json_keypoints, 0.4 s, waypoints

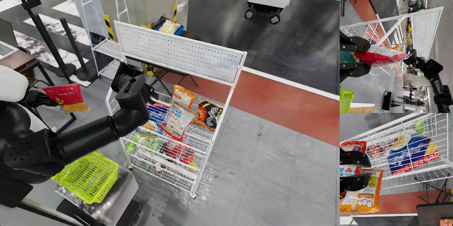R 590 -236 210, 46 -11 -88, 87 -16 47, 15. L 303 191 272, 53 -83 -18, -84 -53 -3, 16. Camera -28 -662 1043, 54 29 -79, 47 -88 0
{"right": {"points": [535.0, -222.2, 315.7, 574.7, -233.3, 201.7, 604.7, -238.7, 217.9]}, "left": {"points": [238.9, 290.1, 293.7, 287.4, 181.1, 271.8, 317.7, 200.2, 273.0]}}

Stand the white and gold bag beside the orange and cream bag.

{"right": {"points": [569.0, -325.9, 338.4, 562.1, -327.7, 211.7, 640.9, -335.4, 234.3]}, "left": {"points": [238.9, 290.2, 293.6, 294.1, 185.3, 272.0, 311.0, 196.0, 272.7]}}
